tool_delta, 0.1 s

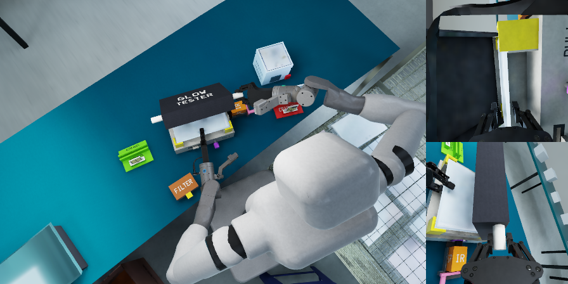R 104 996 469, -87 45 20, -21 -71 67, 23. L -36 1151 372, -14 2 99, 0 100 -2, 27. Camera 1263, 1 96 27, 100 -1 0

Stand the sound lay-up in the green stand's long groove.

R500500500500500500499 L501501503500500500499
